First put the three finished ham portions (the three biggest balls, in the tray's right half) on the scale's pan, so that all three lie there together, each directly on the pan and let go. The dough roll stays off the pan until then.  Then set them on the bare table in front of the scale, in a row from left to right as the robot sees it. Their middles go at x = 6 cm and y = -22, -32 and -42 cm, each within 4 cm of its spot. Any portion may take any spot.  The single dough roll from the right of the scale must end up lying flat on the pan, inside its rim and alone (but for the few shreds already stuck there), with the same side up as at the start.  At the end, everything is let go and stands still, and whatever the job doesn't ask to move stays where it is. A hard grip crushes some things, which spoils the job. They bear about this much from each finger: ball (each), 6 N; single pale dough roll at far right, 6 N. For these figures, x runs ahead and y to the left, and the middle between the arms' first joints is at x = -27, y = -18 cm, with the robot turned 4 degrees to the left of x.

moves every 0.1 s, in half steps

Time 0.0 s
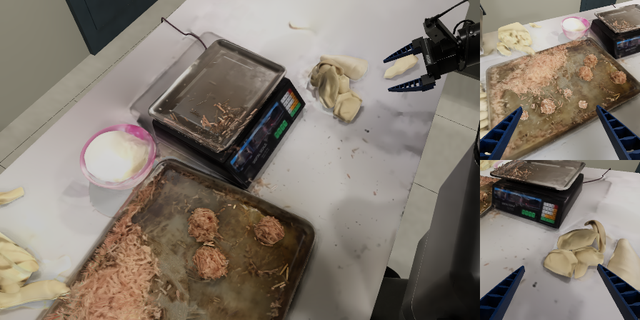C559 R598656410419558508511502599101e694633358 L499627231449559563577500563101e582625175

R497502499e498502501
R489506496497498504500e495510504
R476512492492496506500e490524511
R466518490489496510500e482536518
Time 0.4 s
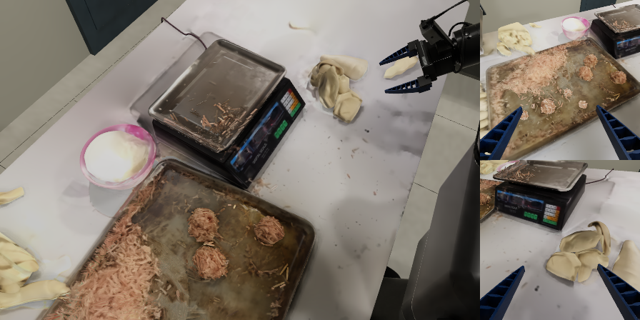C559 R595658409417556505510505599101e692636359 L499627231449559563577500563101e582625175

R452522483487492511500e475544521
R440526476484490512500e466552527
R426526466482486513500e457558531
R412526455480482514500e448562536
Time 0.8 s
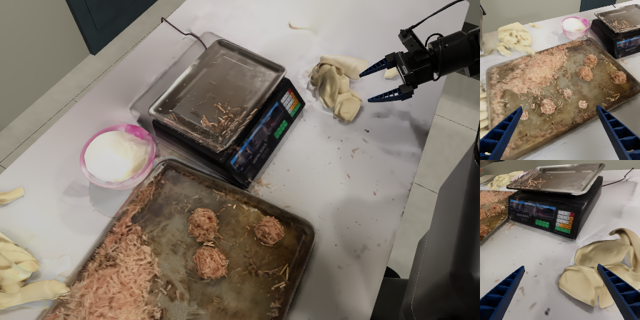C559 R582663404413549492501517598101e685647365 L499627231449559563577500563101e582625175

R401522445480480514500e437564539
R392518432480476514500e426562540
R383514418482470513500e415558545
R381508404483466510500e404552546
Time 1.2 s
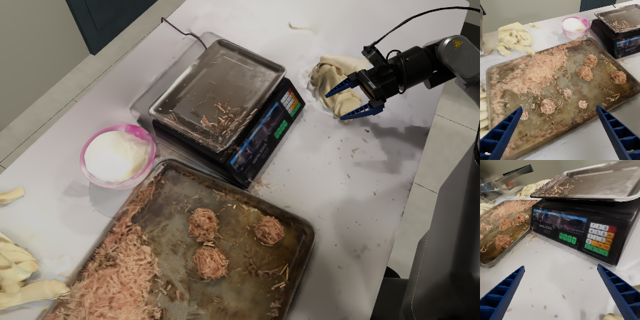C559 R560667390413540471482530594101e669658373 L499627231449559563577500563101e582625175

R381502390486462509500e394544546
R384496378492460506500e386534545
R392492367496456502500e381522543
R404490360503454501500e378510541
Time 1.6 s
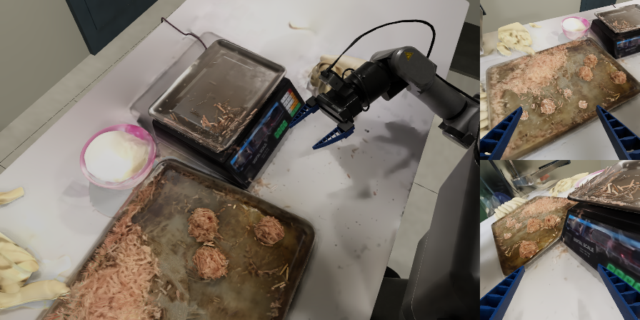C559 R540668368422536448459534585101e650664381 L499627231449559563577500563101e582625175

R419490359507456501500e377500534
R435494358513456498500e379488529
R447500366518456496500e379476525
R461504377524460495500e382466521
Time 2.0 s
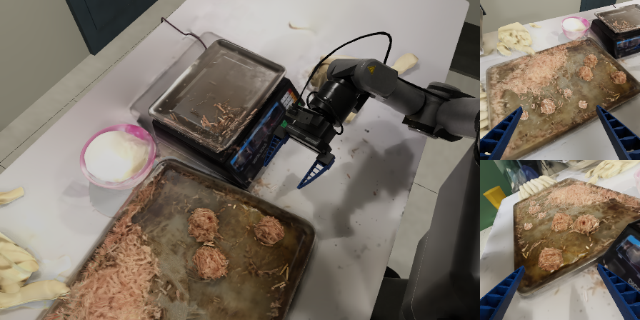C559 R525668338445544429434528569101e623661388 L499627231449559563577500563101e582625175

R472510389529464495500e391458514
R481518405531466496500e398452509
R487524422534468497500e407446505
R491526440536474496500e417444502
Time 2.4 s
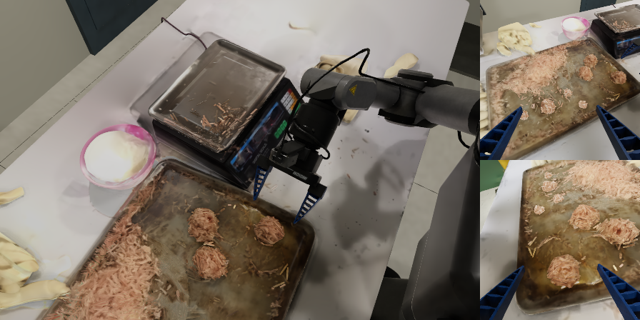C559 R522672320462562431420516558101e604652390 L499627231449559563577500563101e582625175

R493526457537478498500e428444499
R495526471533482500500e440448495
R494524483530486499500e451452495
R494522492527488500500e459458493
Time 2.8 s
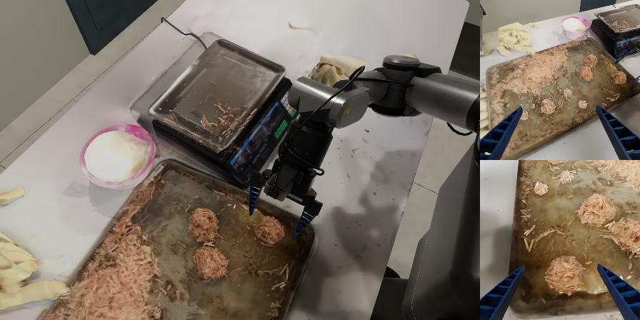C559 R521677315470576443414505551101e592642389 L499627231449559563577500563101e582625175

R494516496522490500500e469466495
R496512500516494501500e478474495
R498506501510496502500e488486497
Re496494500
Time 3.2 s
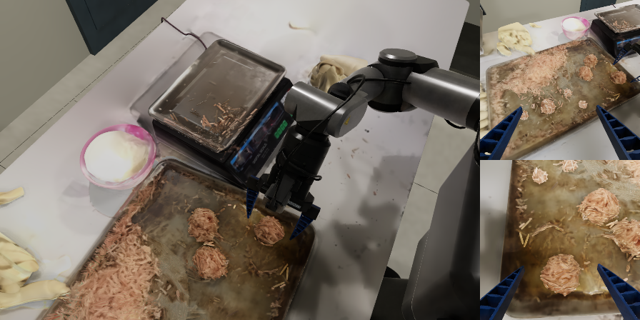C559 R520679315472581449412499547101e588638388 L499627231449559563577500563101e582625175

hold
hold
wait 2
R500520500e504508498
R501554502e512528497
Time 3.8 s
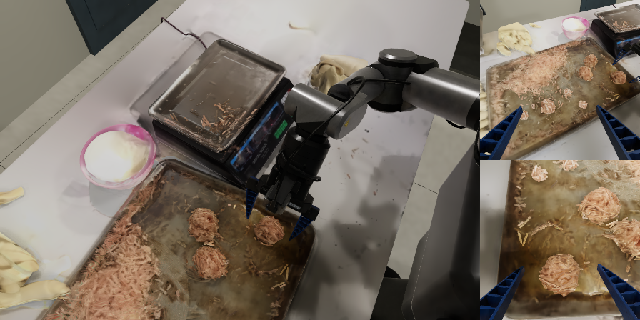C559 R520680315471582450412498547101e588638388 L499627231449559563577500563101e582625175

R504566500e515534495
R507540497e509522496
R503512496
hold
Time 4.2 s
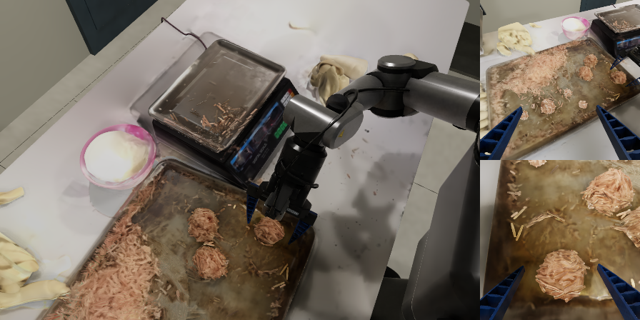C559 R520689315472582450412499547101e590642388 L499627231449559563577500563101e582625175

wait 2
R500504500499500498495
R500506500499500498495
R501506502500500500495
R503508501500500500495
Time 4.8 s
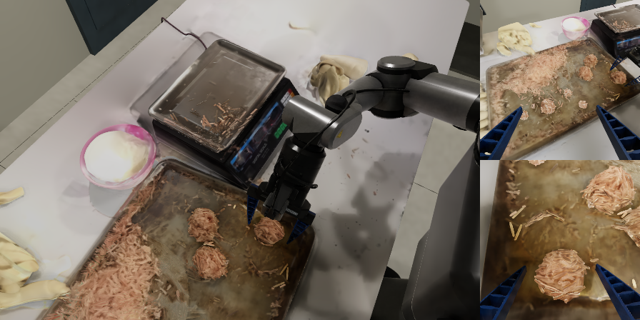C559 R520689315472582450412499547096e590642388 L499627231449559563577500563101e582625175

R503508501500500500495e503490507
R501510502499500498495e503488510
R500504504500500500495
R500504504500502500495
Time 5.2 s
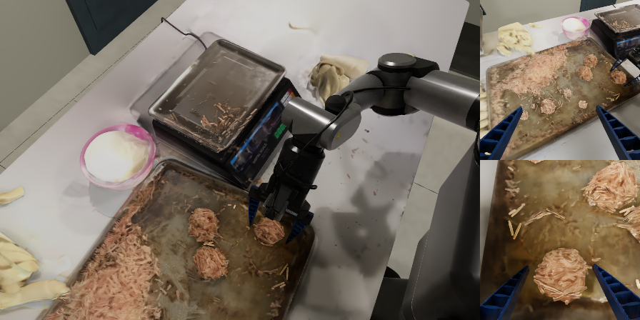C559 R520691315473581449412500547089e591641388 L499627231449559563577500563101e582625175

R501506502500500500495
R503510501500500500495
R501510502500500500495
R503512501
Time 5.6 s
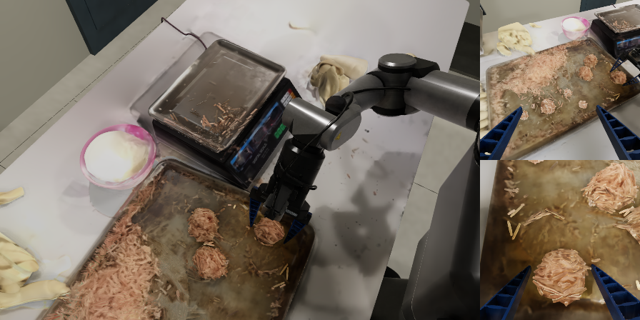C559 R520691315472581448412499547082e591642389 L499627231449559563577500563101e582625175

R504514503
R504516503
R500500500500500500500
hold
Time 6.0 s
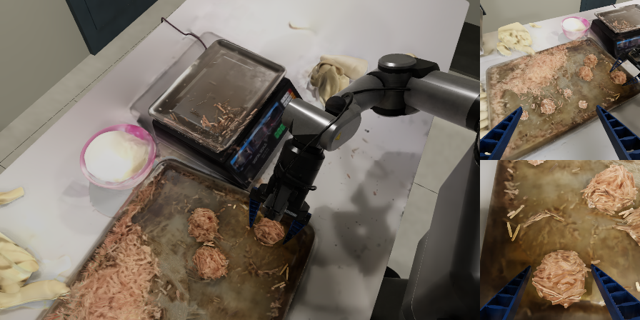C559 R520691315471580448412499547082e591642389 L499627231449559563577500563101e582625175

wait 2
R500502500500500500495
R500502500500500500495
R500502500500500500495
R500502500500500500495
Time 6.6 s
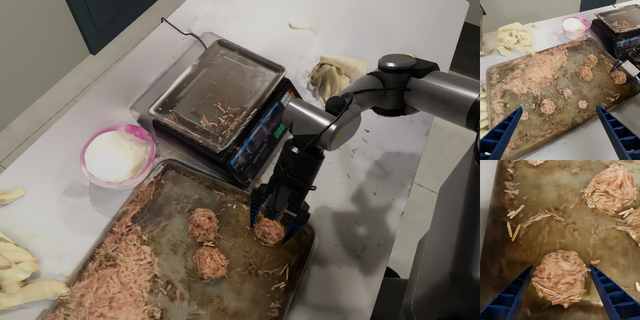C559 R520691315471580448412499547077e591642388 L499627231449559563577500563101e582625175

R500502500500500500495
R501502502500500500495
R501502502500500500495
R500502500500500500495
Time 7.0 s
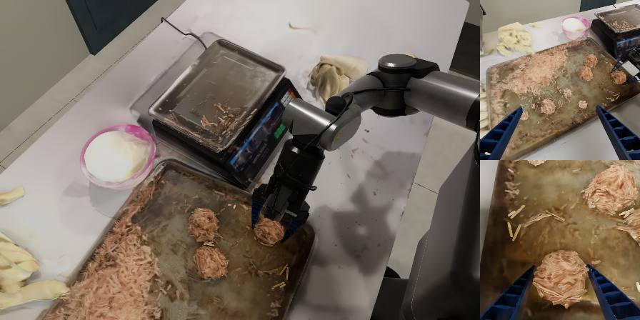C559 R520691315471580448412499547070e591642388 L499627231449559563577500563101e582625175

R501502502500500500495
R501502502500500500495
R499502503500500500495
R499502503502500499495
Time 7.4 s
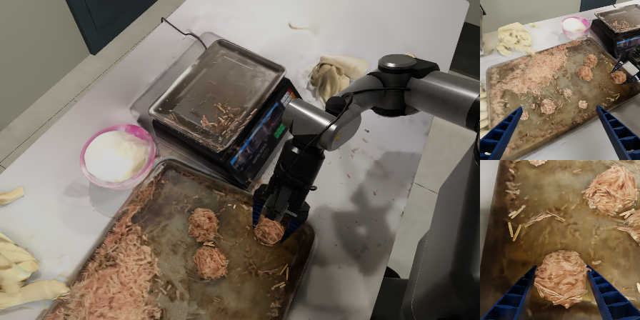C559 R520691314471580448411499546065e591642388 L499627231449559563577500563101e582625175

R499502503502502499495
R499502503500502500495
R501486502502500499509
R501472502505500497500
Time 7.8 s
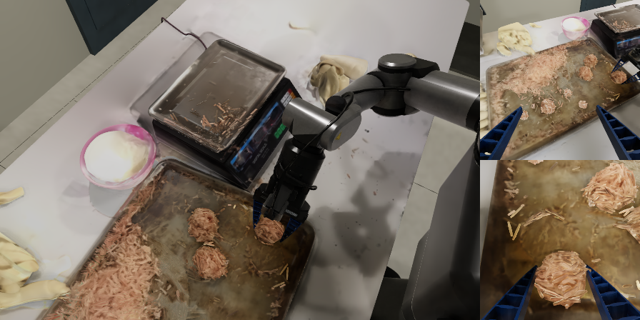C559 R520690315472581449412499547064e591641389 L499627231449559563577500563101e582625175

R479438521504510498500
R458414542501518502500
R447406556500524504500
R449406555499524503500e491428518
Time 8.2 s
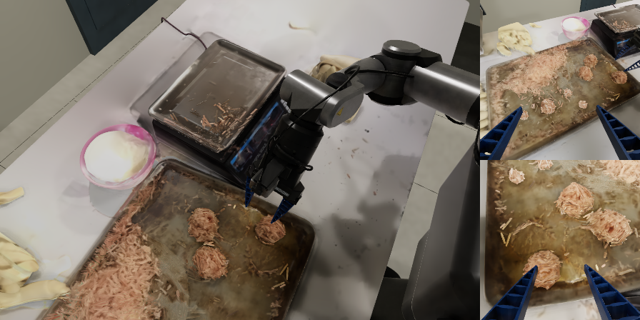C559 R514677322467582453418500557064e588634390 L499627231449559563577500563101e582625175

R449406555499522503500e489422514
R447408561502524504500
R452410556501524502500
R451406555501524502500
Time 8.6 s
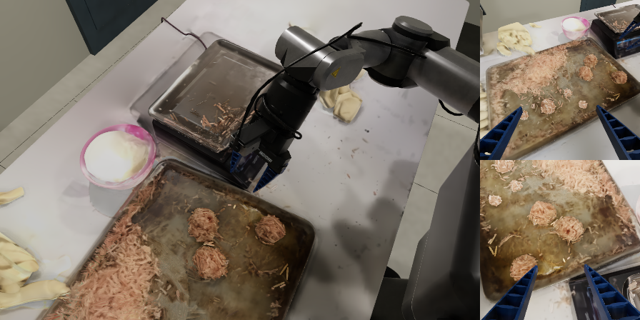C559 R503658335459582461430500572064e586619391 L499627231449559563577500563101e582625175

R451404555499524503500e488424493
R450404553499524503500e490420489
R468440535501514502500
R491476509
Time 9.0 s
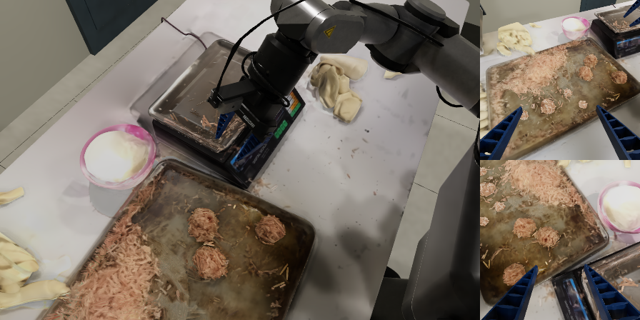C559 R496644344454582466440499580064e584608390 L499627231449559563577500563101e582625175

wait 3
R501498497
hold
hold
R499498498500500500535
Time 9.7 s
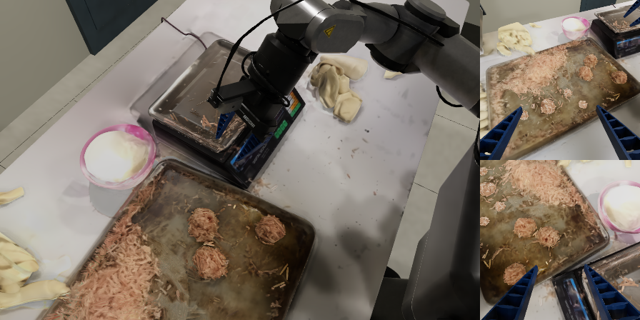C559 R496644344454582466440500580064e584608390 L499627231449559563577500563101e582625175

R499500498500500500535
R500500500500500500522
hold
hold
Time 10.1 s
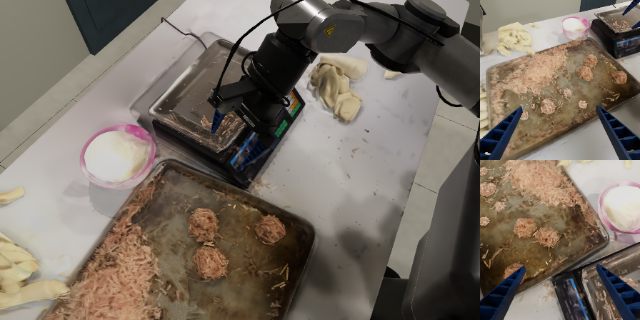C559 R496644344454582466440499580099e584608390 L499627231449559563577500563101e582625175

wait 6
R506518488503496501500e501506502
R524562462508482498500e502520504
R553612430512466497500e503534505
R583644405510456493500e505546506
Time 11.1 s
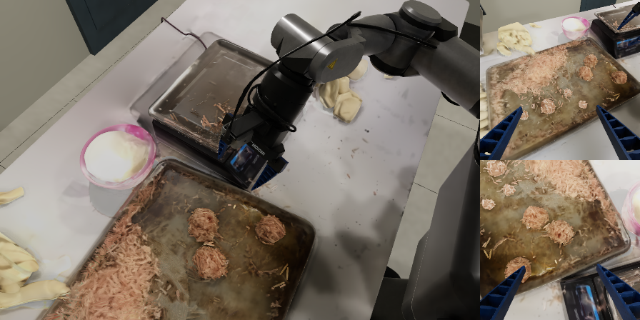C559 R503659333460584463427496568099e584612391 L499627231449559563577500563101e582625175

R607648396506452490500e507548505
R611624407502456490500e506542504
R583578436499470494500e505528502
R536532474498488496500e503512501
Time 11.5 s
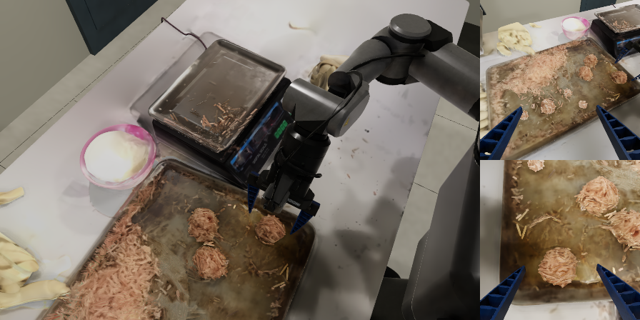C559 R521679317475586456412499548099e586619391 L499627231449559563577500563101e582625175

R506506495
hold
hold
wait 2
R500512500501496502495
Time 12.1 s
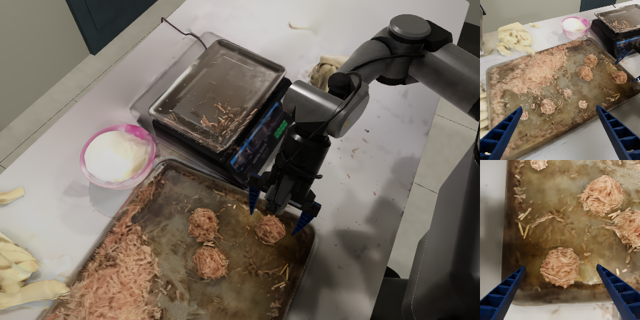C559 R521680317476586456412499547099e586619391 L499627231449559563577500563101e582625175

R503524501501492502495
R504532503502490499495
R503530501502490499495
R503522501499494498495
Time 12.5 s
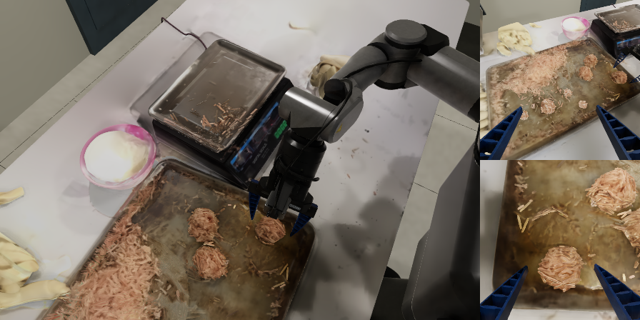C559 R522685317478587455409498540092e585622391 L499627231449559563577500563101e582625175

R503522501499498498495
R500526500500500500495
R500526500500500500495
R501518502500500500495
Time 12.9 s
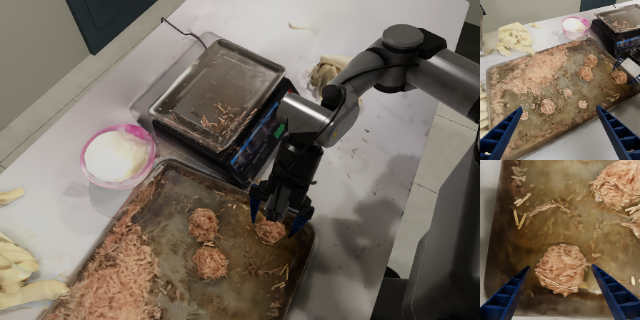C559 R522690317479586454408499540084e586625391 L499627231449559563577500563101e582625175

R501514502500500500495
R500508500500500500495
R500504500500500500495
R500502500500500500495
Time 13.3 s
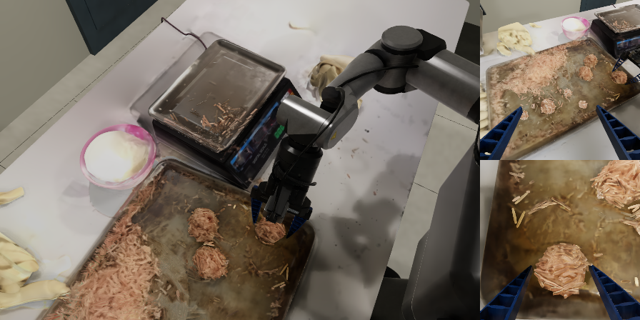C559 R522691317479586454408499540079e586625391 L499627231449559563577500563101e582625175

R500502500500500500495
R500500500500500500495
R500500500500500500495
R500500500500500500495
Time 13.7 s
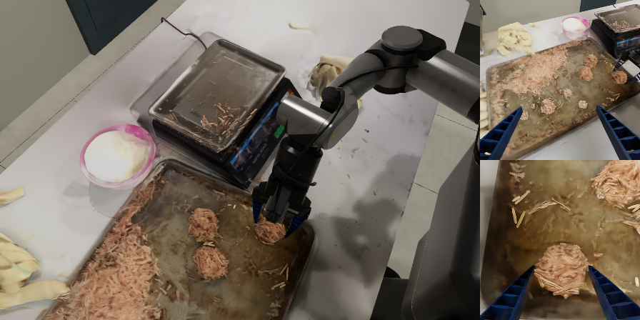C559 R522691317479586454408499540072e586625391 L499627231449559563577500563101e582625175

R500500500500500500495
R500500500500500500495
R500500500500500500495
R500500500500500500495
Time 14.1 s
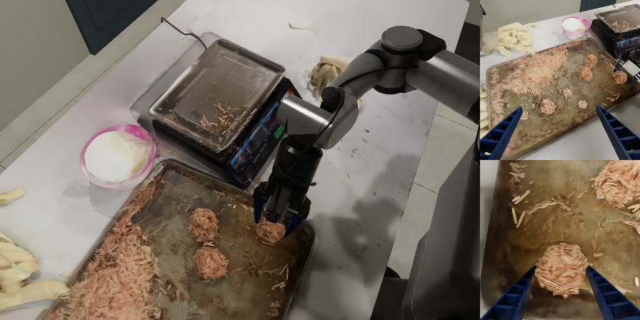C559 R522691317479586454408499540067e586625391 L499627231449559563577500563101e582625175

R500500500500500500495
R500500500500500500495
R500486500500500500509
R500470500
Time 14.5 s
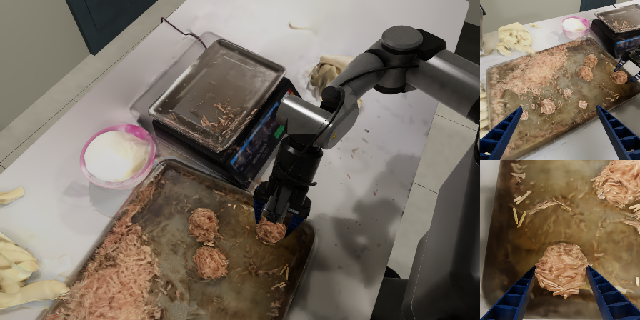C559 R522690317480586454408499540066e586624391 L499627231449559563577500563101e582625175

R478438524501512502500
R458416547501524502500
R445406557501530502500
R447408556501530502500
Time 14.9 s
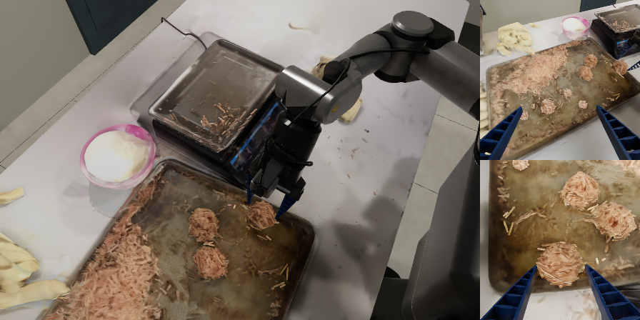C559 R515675326473587458416500554066e586616392 L499627231449559563577500563101e582625175

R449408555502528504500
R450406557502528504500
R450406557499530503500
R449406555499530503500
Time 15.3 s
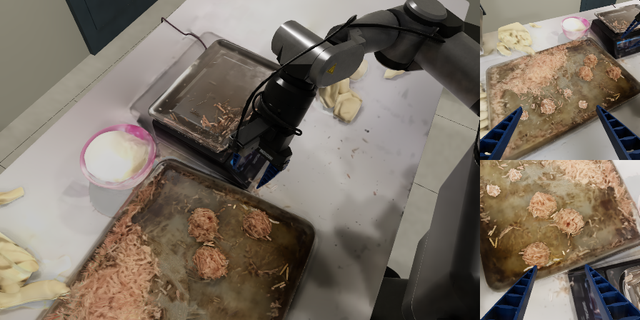C559 R505657337464587465429499571066e585607391 L499627231449559563577500563101e582625175

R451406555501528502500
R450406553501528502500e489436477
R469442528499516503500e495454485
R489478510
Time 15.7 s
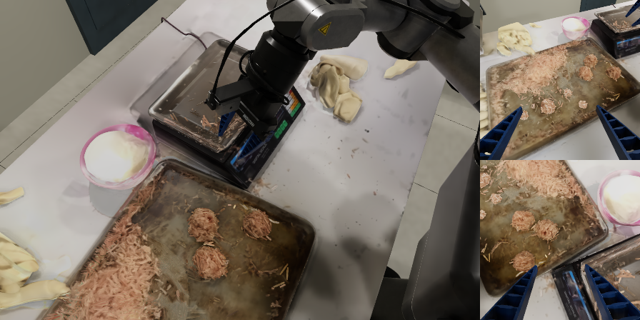C559 R497644345459586471441499580066e584598388 L499627231449559563577500563101e582625175

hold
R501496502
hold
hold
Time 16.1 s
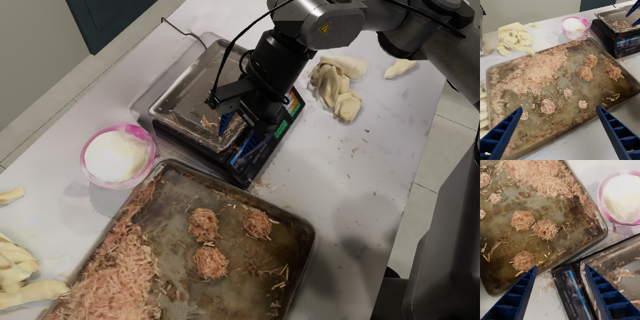C559 R497644345459586471441499581066e584598388 L499627231449559563577500563101e582625175

hold
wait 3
R500500500500500500533
R500500500500500500533
R500500500500500500520
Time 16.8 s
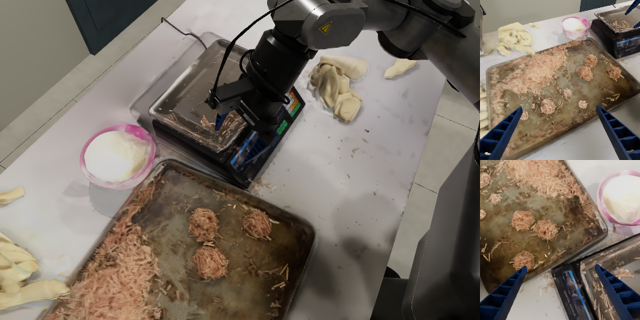C559 R497643345459586471441499581095e584598388 L499627231449559563577500563101e582625175

hold
hold
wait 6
R503522488502494499500e497506499
R519576456504474500500e495524503
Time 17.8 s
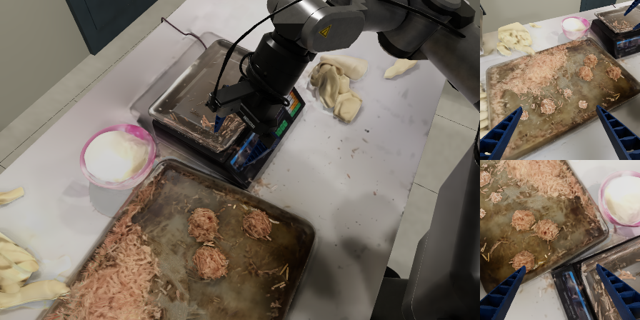C559 R497644345458586471440498580098e584598388 L499627231449559563577500563101e582625175

R547638413505452497500e495548507
R580670389502444495500e495560507
R594652391497448495500e497558508
R576602426496464495500e500540504
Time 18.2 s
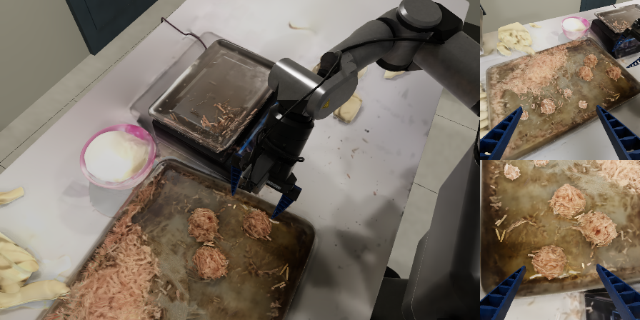C559 R512675323473587458414497551098e583608389 L499627231449559563577500563101e582625175

R535544468496486497500e501518502
R510510493
hold
hold
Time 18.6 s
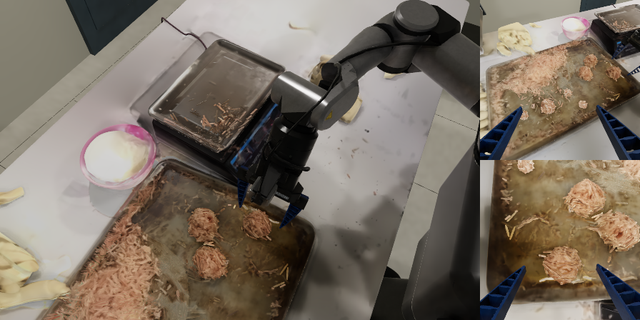C559 R515678321475586456412499548098e583610390 L499627231449559563577500563101e582625175

hold
R498512501500500500495
R498522501499498498495
R500526500499498498495
R499524498
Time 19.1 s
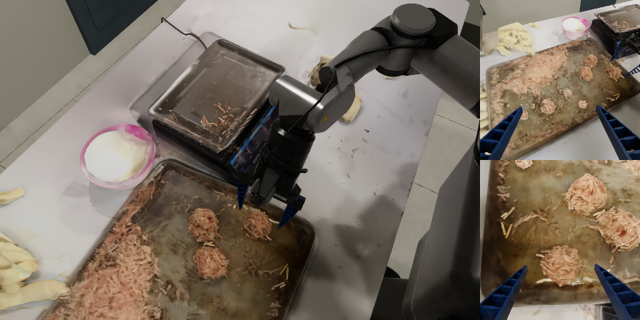C559 R514681321475586456412499547093e583612390 L499627231449559563577500563101e582625175

R499522498
R500520500
R500518500
R500516500
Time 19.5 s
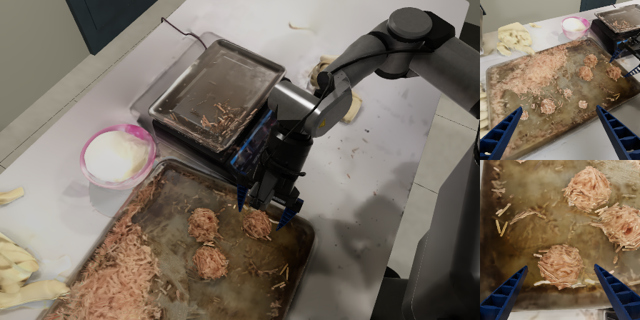C559 R514684321475586456412499547092e583614389 L499627231449559563577500563101e582625175

R499514498
R499510498
R501510497502500499495
R502510499502500499495
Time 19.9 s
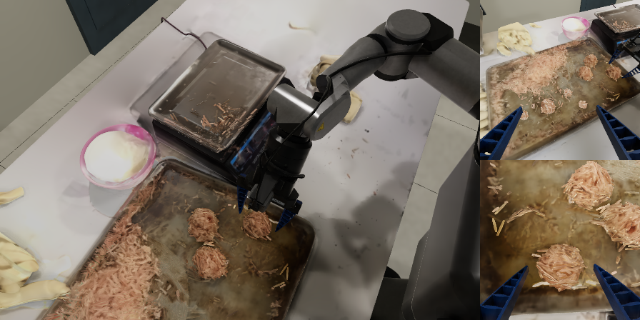C559 R514687321476587456412499547089e583615389 L499627231449559563577500563101e582625175

R502510499500500500495
R499510498
R502510499
R502510499
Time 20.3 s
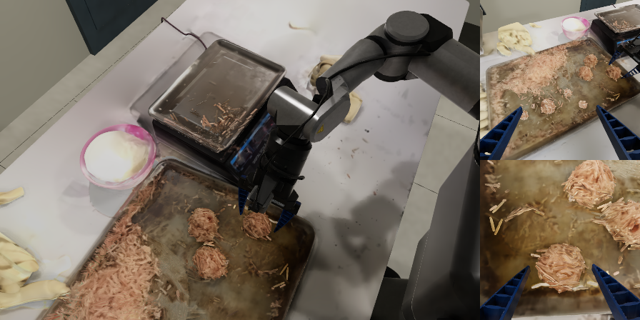C559 R514688321475586456412499548086e583615389 L499627231449559563577500563101e582625175

R502510499
R501510497
R501510497
R500508500
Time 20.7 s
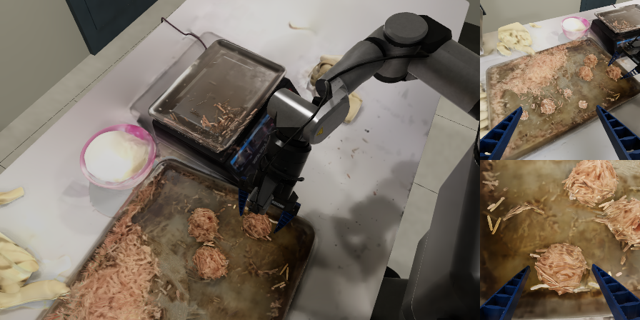C559 R514690321475586456412499547086e583616389 L499627231449559563577500563101e582625175

R500508500
R499508498
R501510497
R502508499
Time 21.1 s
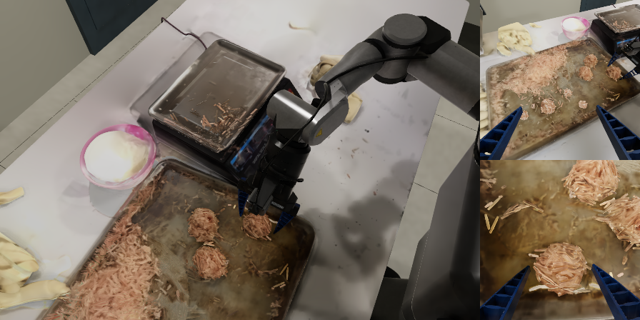C559 R514691321475586456412499547086e582617389 L499627231449559563577500563101e582625175

R502506499
hold
hold
hold
hold
R500504500
R500500500
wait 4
R500502500498500496500
hold
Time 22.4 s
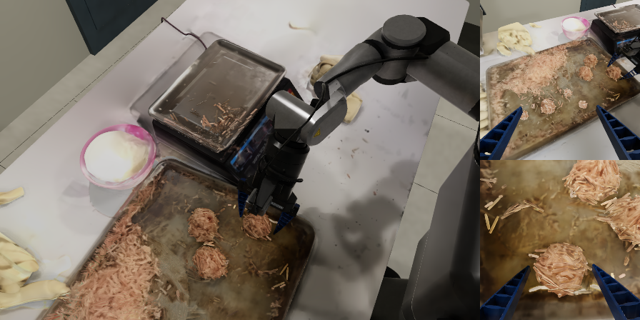C559 R514691321476586455412500547085e582617389 L499627231449559563577500563101e582625175

hold
hold
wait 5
R503502501500500500495
R503500501501500502495
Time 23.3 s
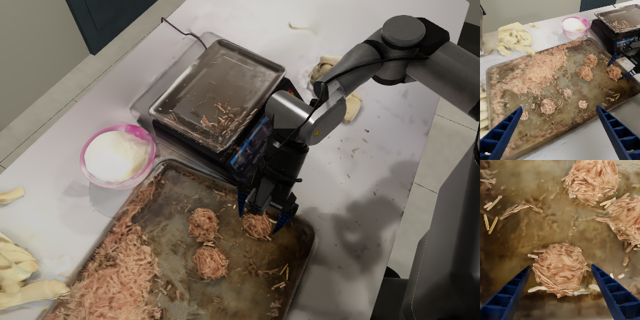C559 R514691321476586456412500547083e582617389 L499627231449559563577500563101e582625175

R503500501501500502495
R501500502501500502495
R501500502500500500495
R500500500500500500495
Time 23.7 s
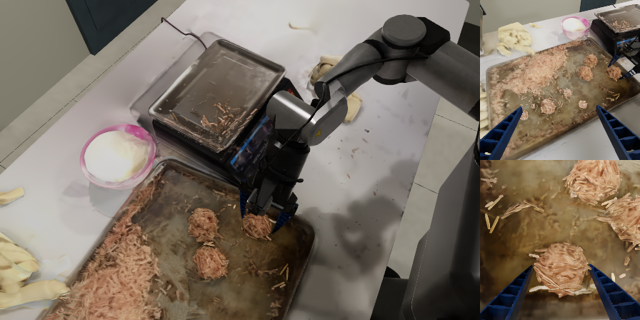C559 R514691321476586456412500547076e582617389 L499627231449559563577500563101e582625175

R500500500500500500495
R500500500500500500495
R500500500500500500495
R500500500500500500495
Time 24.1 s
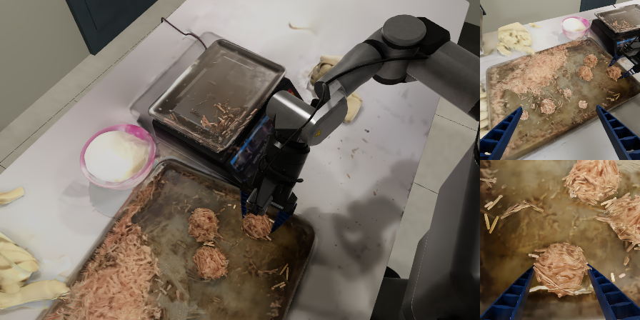C559 R514691321476586456412500547070e582617389 L499627231449559563577500563101e582625175

R500500500500500500495
R500500500500500500495
R500500500500500500495
R500500500500500500495
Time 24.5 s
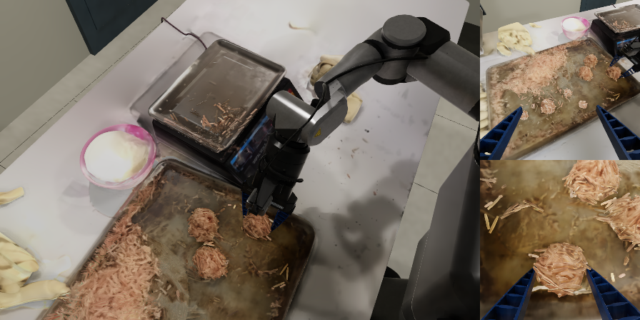C559 R514691321476586456412500547065e582617389 L499627231449559563577500563101e582625175

R500500500500500500495
R500500500500500500495
R500500500500500500495
R500500500500500500508
